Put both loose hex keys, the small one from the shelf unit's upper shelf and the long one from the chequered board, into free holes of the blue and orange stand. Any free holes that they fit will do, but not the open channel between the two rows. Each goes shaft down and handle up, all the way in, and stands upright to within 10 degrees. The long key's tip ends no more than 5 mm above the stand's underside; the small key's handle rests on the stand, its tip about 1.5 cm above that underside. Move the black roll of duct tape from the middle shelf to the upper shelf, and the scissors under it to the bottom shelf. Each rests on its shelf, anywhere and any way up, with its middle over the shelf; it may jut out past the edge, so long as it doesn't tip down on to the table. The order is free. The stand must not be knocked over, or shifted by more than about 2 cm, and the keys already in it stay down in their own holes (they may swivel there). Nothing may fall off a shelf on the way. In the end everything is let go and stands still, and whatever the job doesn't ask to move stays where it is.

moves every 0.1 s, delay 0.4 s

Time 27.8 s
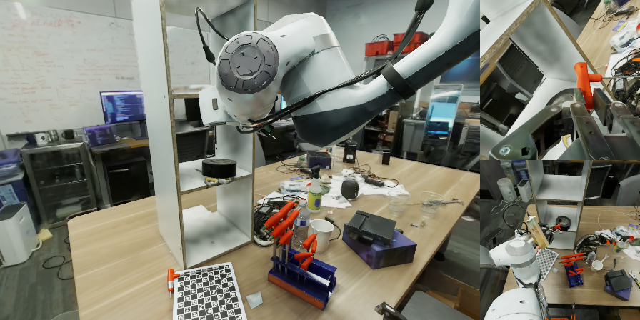C517 R506522402500530595579558481013e603458289

R521521484507507511490
R524526482508508512490
R518520486506506509490
R517522486506506509490
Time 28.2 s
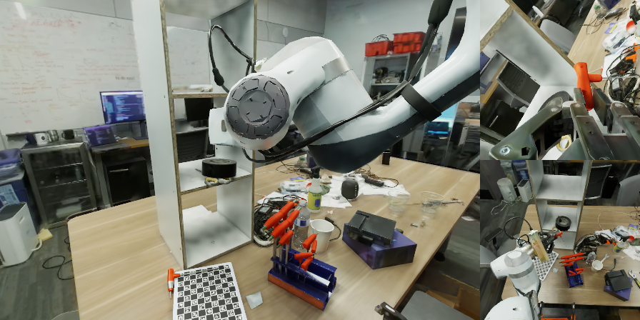C517 R512530396506525597571567478013e603459286

R517525488506507510490
R520532487506508512490
R513526490504506508490
R514529491504507509490
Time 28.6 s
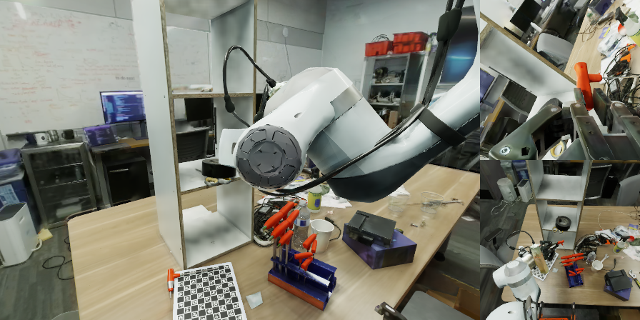C517 R519538391511520597561576478013e603459285

R515531492505508510490
R518537490506509511490
R513531492504507508490
R513534492503507509490
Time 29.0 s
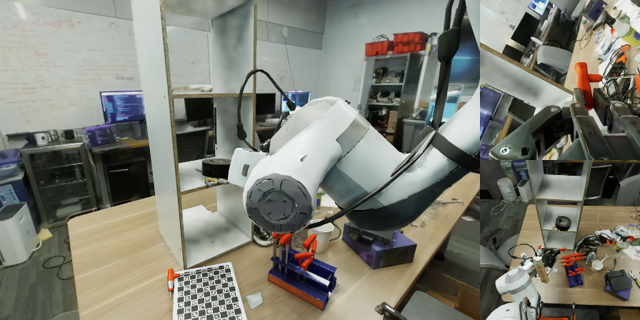C517 R526546388515516598551583478013e600459287

R515535493504508510490
R519540493505510511490
R514533494503508508490
R514537494503509508490
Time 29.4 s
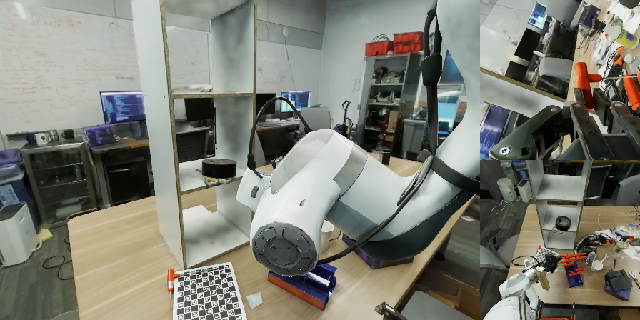C517 R532555386520512597540589481013e594459291

R514539493504510510490
R517544493505511511490
R511537494503509508490
R511540495503510508490
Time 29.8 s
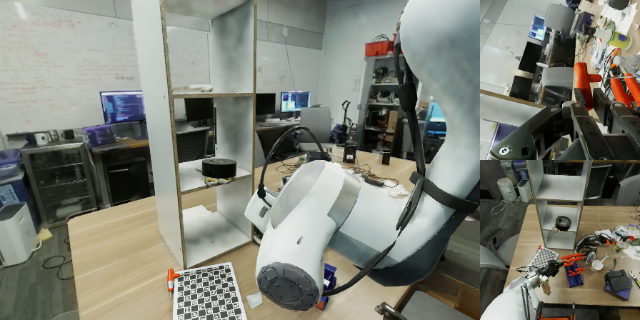C517 R537564384525509596529594484013e586460298

R511542495504511509490
R511539496504511509490
R512544497504512509490
R513547498505512509490
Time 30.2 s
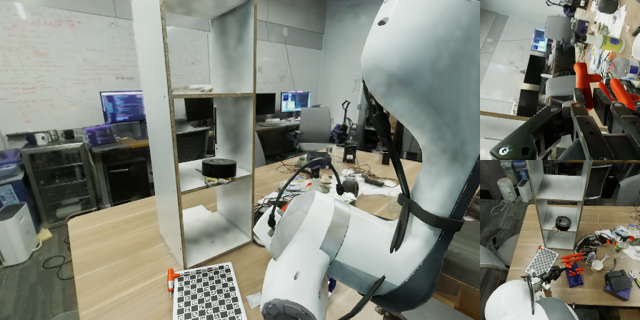C517 R543574383530506595518598488013e577463306

R513550499505513510490
R512551499506513509490
R508540499504511506490
R503535502502509503490
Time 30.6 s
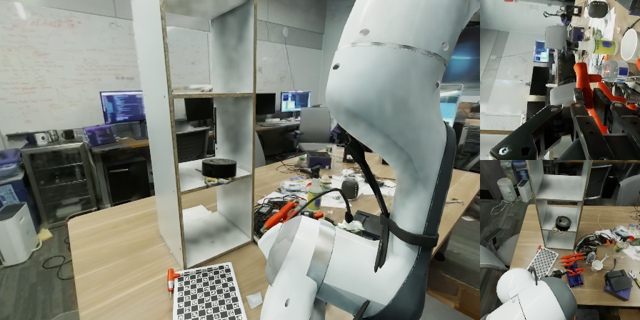C517 R547584382536505593506600492013e568469315

R500531504501507500490
R498527506500506499490
R498521505500504499490
R497519506500503498490
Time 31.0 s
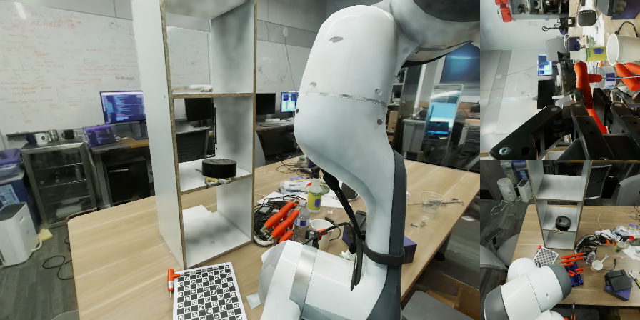C517 R550596382542504591495600497013e558478324

R497516506500502498490
R496515506
R496515506
R497514506
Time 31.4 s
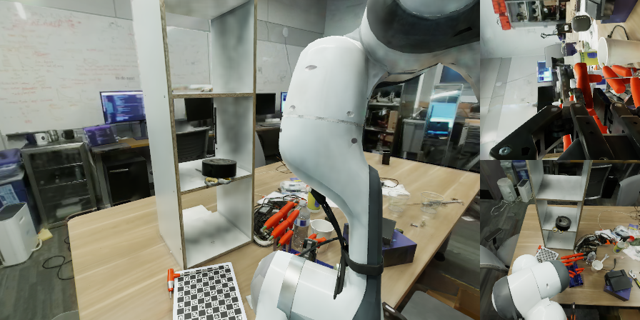C517 R550602383545505589493600498013e553483329

R497514506
R497514506
R498512505
R498509504
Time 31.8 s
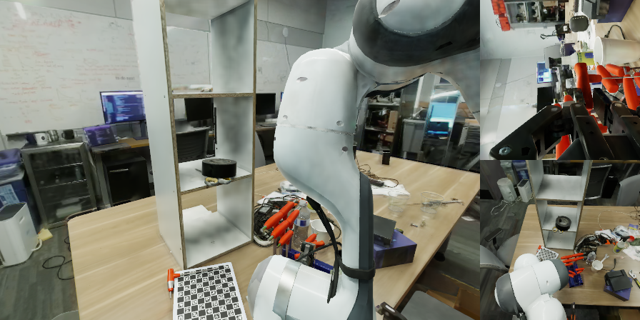C517 R549605384545505589493600498013e551486330

R499506503
R499504503
R499504503
R499504503
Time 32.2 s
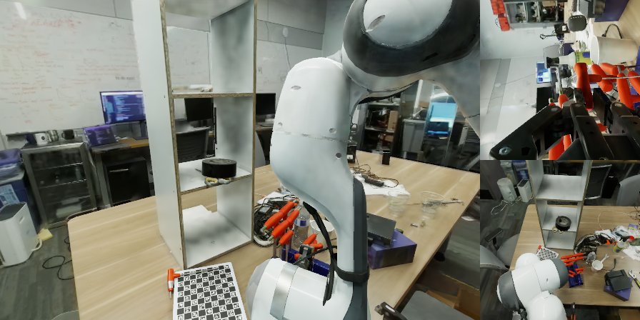C517 R549608385545505589493600498013e550489332

R499504502
R499503501
hold
hold
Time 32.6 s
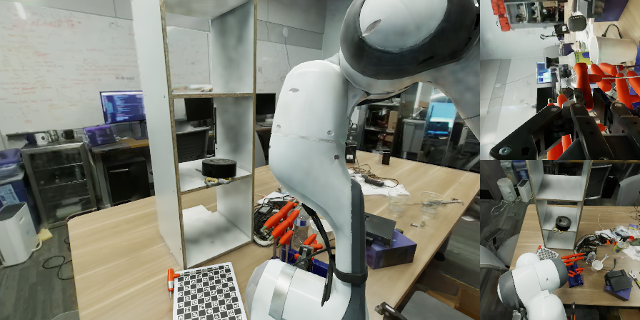C517 R549608386546504589493600498013e549489332

hold
hold
R501498500
R501498499
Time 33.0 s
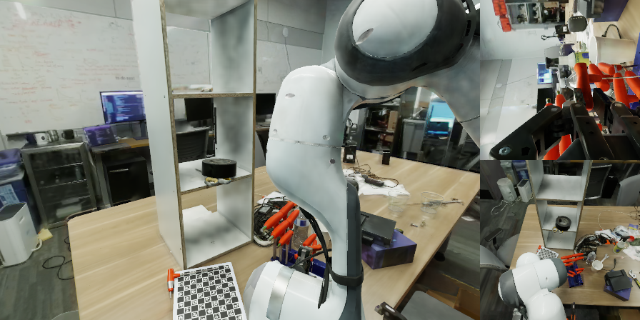C517 R548610386546504589494600499013e548491333

R501498499
R501498499
R501498499
R501498499
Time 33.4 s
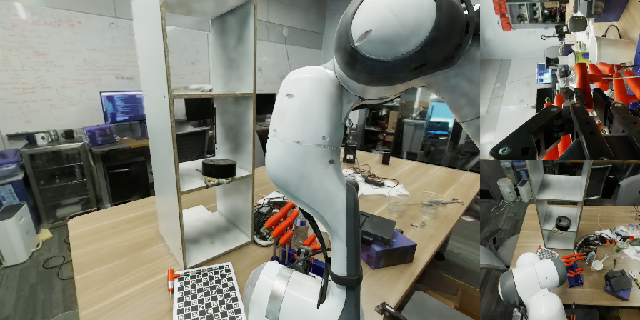C517 R548610386546504589495600498013e548491333

R501498499
R501498499
R501498499
R501498499
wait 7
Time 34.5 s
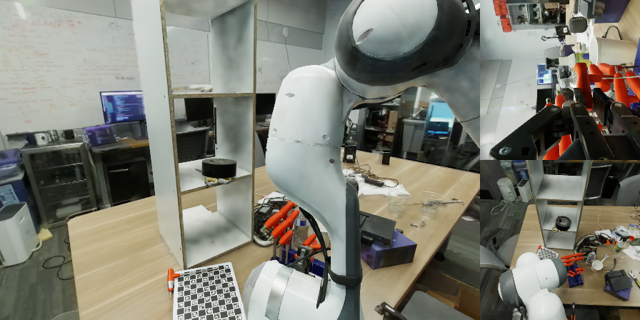C517 R548609386546504588495600498013e548491332

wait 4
R502507501
R503511501501500501490
R504513501
R504516503
R504518504
R503516504
R502516506
R500515507
R499516509
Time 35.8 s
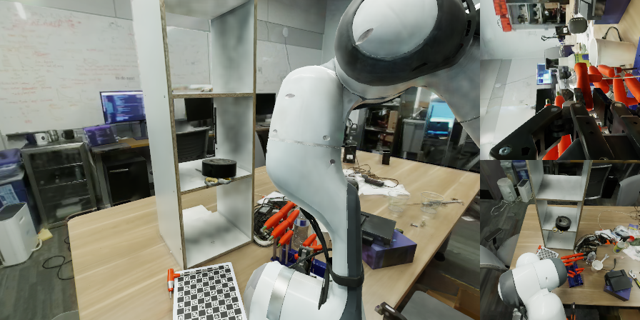C517 R549610386546504588496600498013e548491333

R498516510
R497517509
R497518508
R497517507
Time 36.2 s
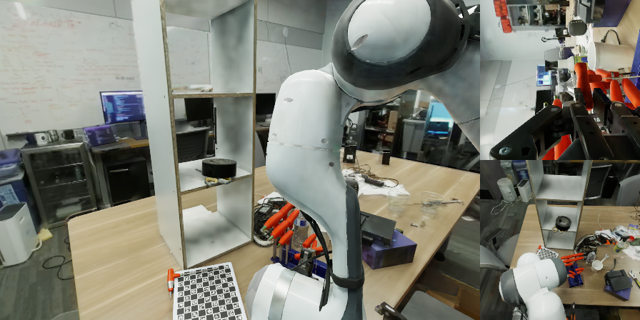C517 R551611386547503588496600498013e547492333

R497516507
R497515507
R497514507502499502490
R498512505
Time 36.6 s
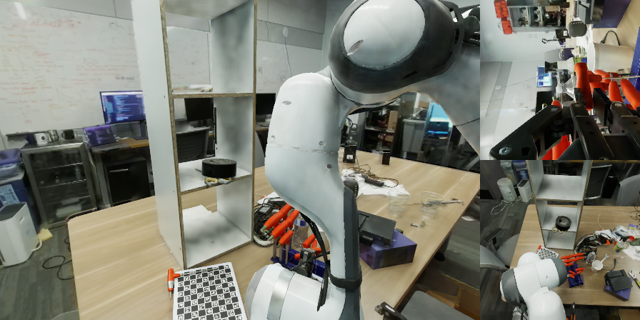C517 R551612387548503588497600498013e547493334

R498509503
R498504501
R498503500
R499503499
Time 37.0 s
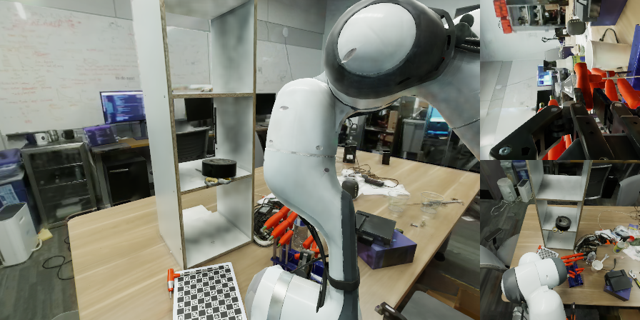C517 R551614388547503588495600499013e546495335

R499503499
R499503499
R499503499
R499503499
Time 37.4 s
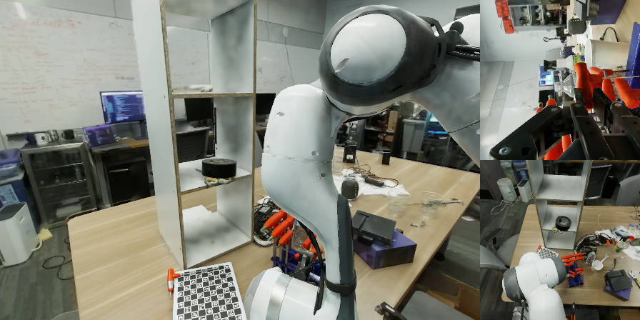C517 R550615388547502588495600500013e545497335

R498503499
R498503499
R498502499
R497502499
R497502499
R497502499
R497502498
R497502498
R497502498
R497502498
R497502498
R498502498
R498502498
hold
R500498499
R501496500
R501496500
R501496500
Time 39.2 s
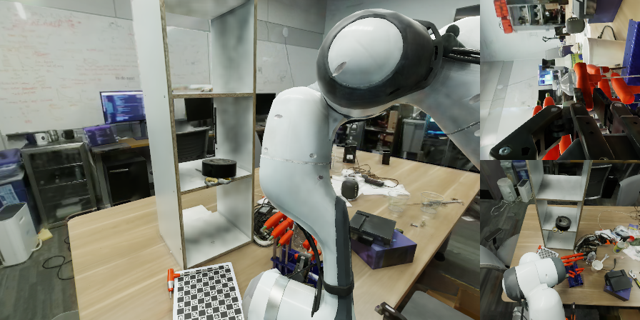C517 R549616388547503588495600500013e545497335

R501496500
R501496500
R501496500
R501496500
R501496500
R501496500
R501496500
R500497500
R500498500
R500499500
hold
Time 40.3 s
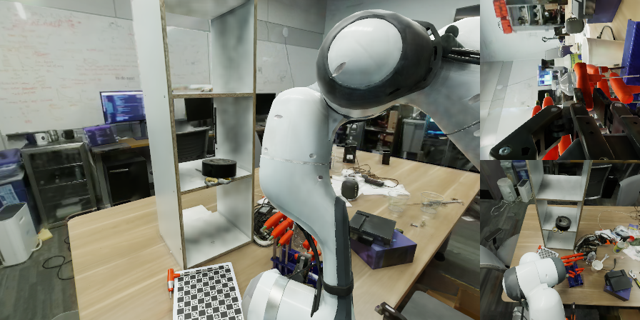C517 R549616388547503588494600500013e545497335

hold
hold
R501503500
R501506500
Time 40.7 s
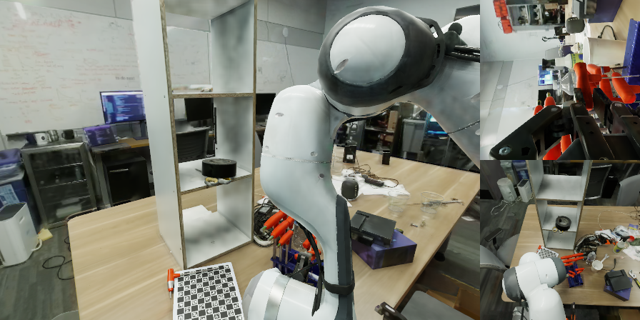C517 R549616388547503588494600500013e545497335

R501507500
R501510500
R501513500
R501515500
R501518500
R501520500
R501520500
R501521501
R500522501
R500521501501499501490
R500522501
R500523501
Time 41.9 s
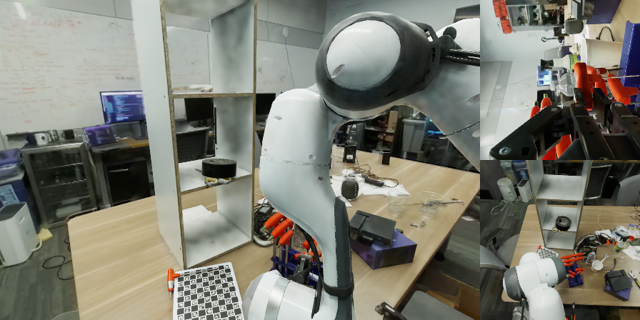C517 R549617388547503588495600499013e544498336

R500522502
R500522502
R500522502
R500521502
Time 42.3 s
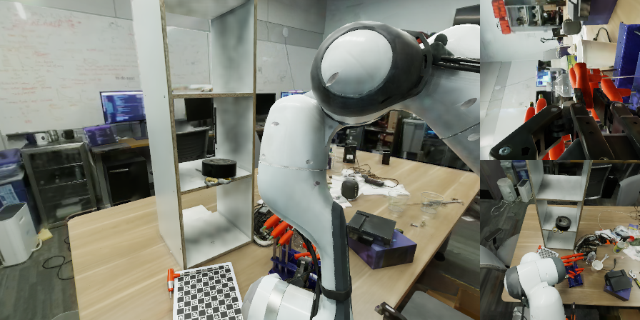C517 R550620388547503588495600499013e543500336

R500521502502499501490
R500522502
R500521502
R500518502
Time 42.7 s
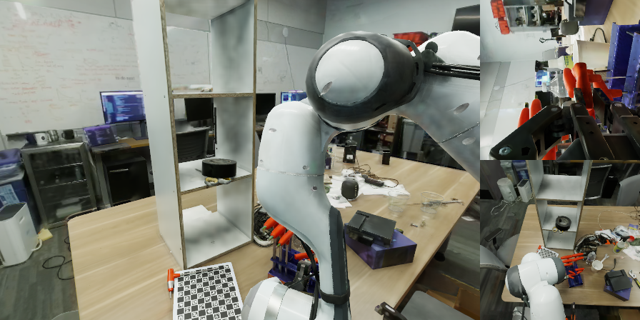C517 R550622388547504588495600499013e542503337

R500515502
R500513502
R500512502
R500511502
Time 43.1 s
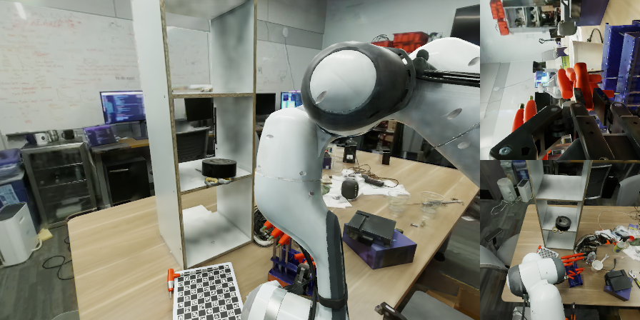C517 R550625388548504588494600499013e542505338

R500510501
R500508501
R500504501
hold
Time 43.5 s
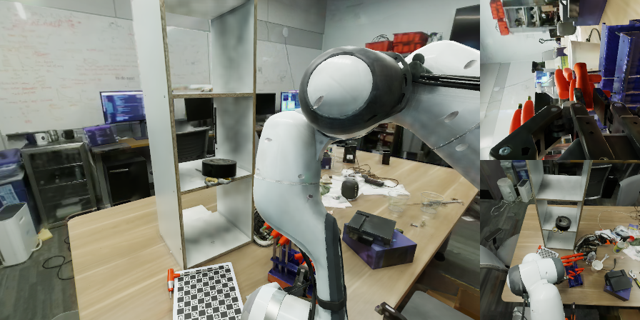C517 R550626388547504588494600499013e541506338

R500498501
R500497500
R500497500
R500497500
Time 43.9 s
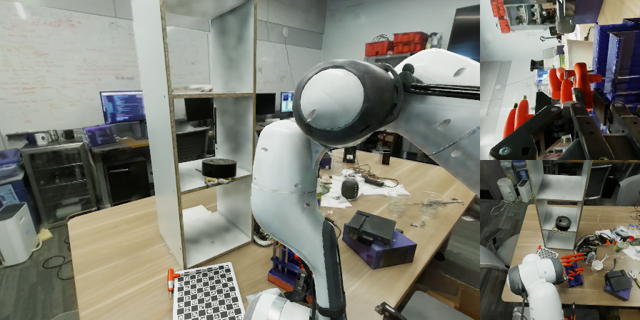C517 R550629388546503589494600500013e539509338

R500497500
R500497500
R500497500
R500497500
R500497500
R500497500
R500497500
R500497500
R500497500
R500497500
R500497500
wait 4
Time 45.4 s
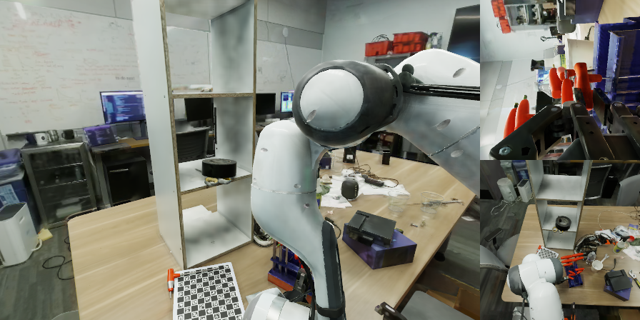C517 R550629388546502589494600501013e539509338

R501502499
R501502499
R501502499
R501502499499500500517
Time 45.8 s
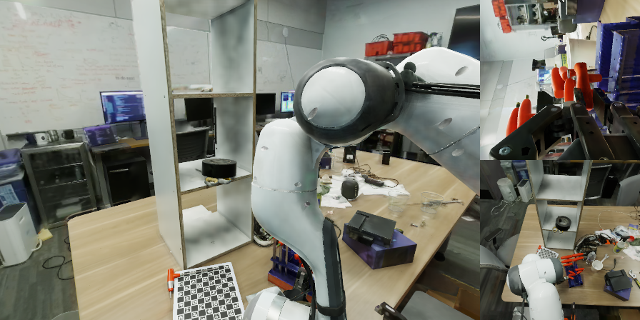C517 R550628388546502589494600501013e539508338

R501502499499500500517
R501502499499500500517
R501502500499500500510
hold
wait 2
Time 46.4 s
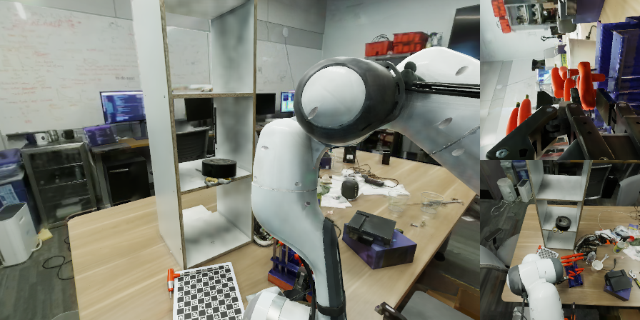C517 R550628388546502589494600501023e540508338

hold
hold
hold
hold
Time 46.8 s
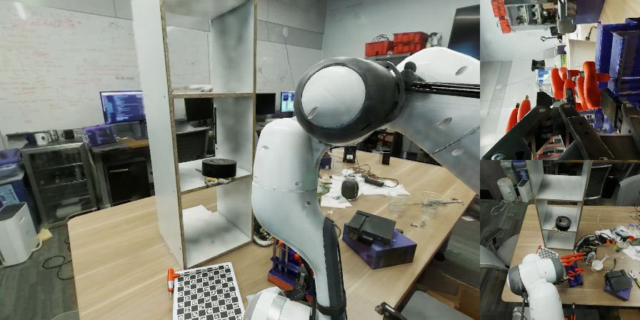C517 R550628388546503589494600500030e540508338

hold
R492499490500505500500
R485497480500511500500
R476493472499515501525
R469489468499517502525
R462476476494512505523
R458465485490506509515
R457455494486502513507
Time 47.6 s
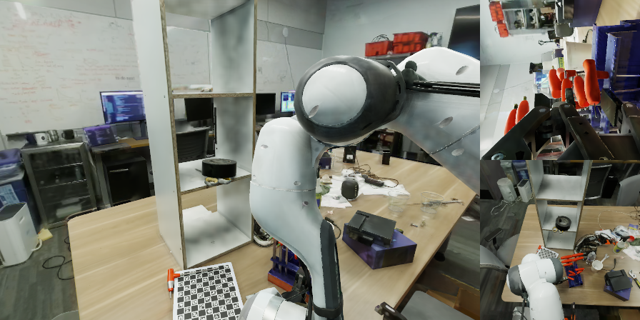C517 R548629385550505586493600499031e540508337

R459449499482500516500
R464444505480498517500
R467442509480497518500
R471441514480496517500
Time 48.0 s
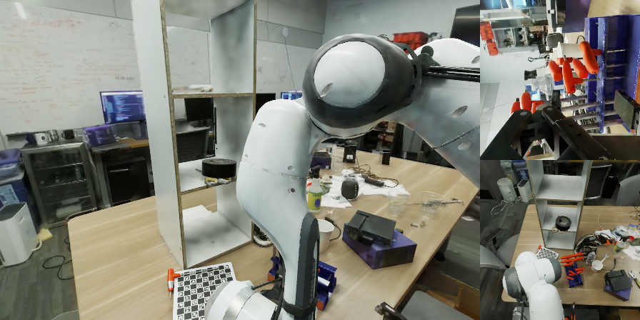C517 R535623379556515581486599492055e542502335

R473441517481495517500
R476443521481495517500
R478445523481495517500
R481449524480495517500
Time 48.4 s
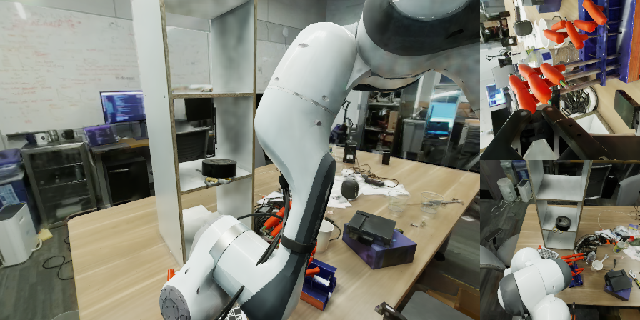C517 R520609381549540578470591472055e556483331

R483452524480495517500
R485457523480495517500
R485460523480495517500
R485463524479495517500
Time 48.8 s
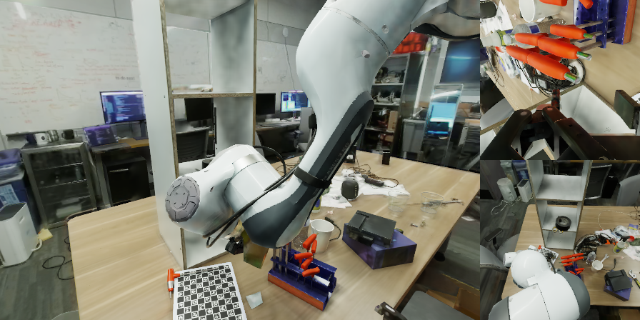C517 R510592389534563570458577452055e572468322

R485465526479495517500
R483466529480495518500
R482468531481495519500
R480470536483495521500
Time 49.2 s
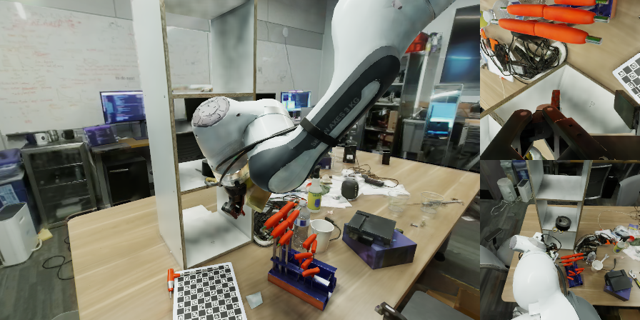C517 R505579397518581556451557434055e583463314

R478471540485494523500
R477475542489495524500
R476480543492495523500
R477489535494497519500
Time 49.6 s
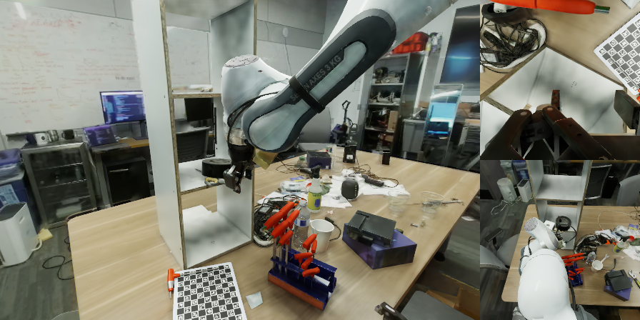C517 R502567406499592540447534422055e587461311

R476494534496497518500
R475497531497498518500
R476498529498499517500
R478499525498499515500
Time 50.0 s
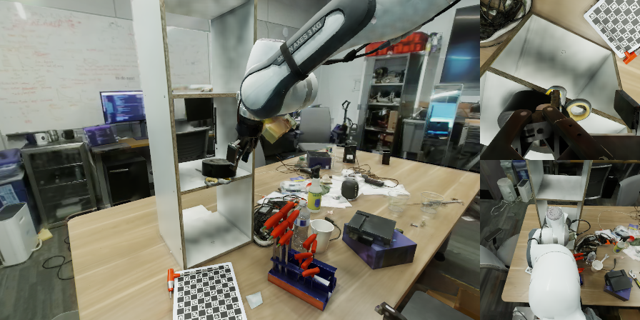C517 R498557418477592532447516417055e588461314

R481502517497499510500
R482503514497500509500
R482503513497500509500
R482503512497500509500
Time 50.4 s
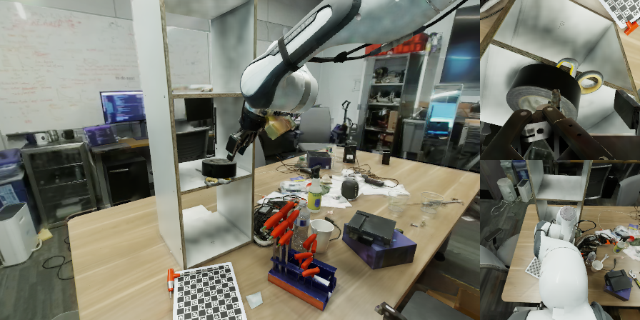C517 R495553427462587532448509415055e588463318

R484504512497500508500
R484504512497500508500
R484504512497500508500
R484505512497500508500
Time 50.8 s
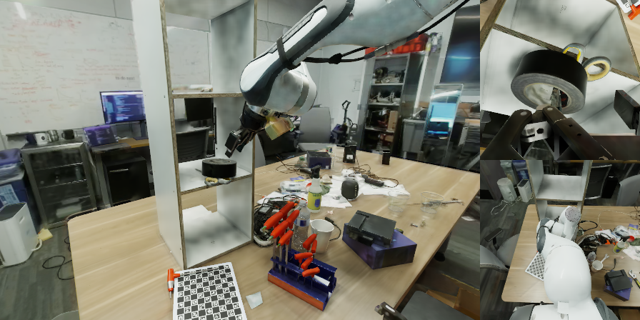C517 R493552431456583534448507415055e588463321

R485506509497500507500
R486507506496500506500
R486507504495500505500
R487506503495500505500
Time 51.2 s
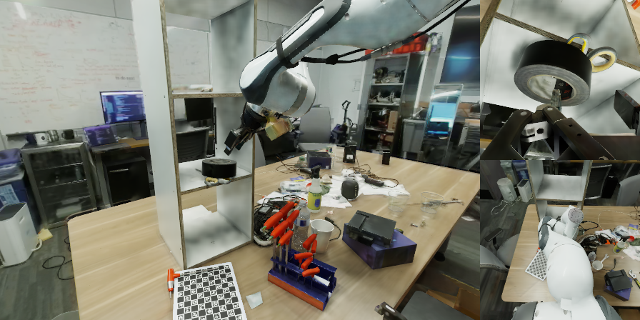C517 R492551434452581535448506415055e588464323

R487506502495500504500
R488507502495500504500
R489507502496500503500
R492505501497500502500
